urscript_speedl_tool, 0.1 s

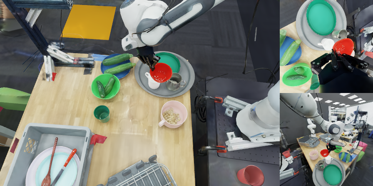R 60 745 517, 31 93 -19, 76 -36 -54, 4. Camera 909, 0 89 45, 100 0 0

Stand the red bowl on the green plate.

speedl(in_tool([0.140, -0.023, -0.001, 0.01, 0.13, -0.43]), a=5)
rq_move(255)
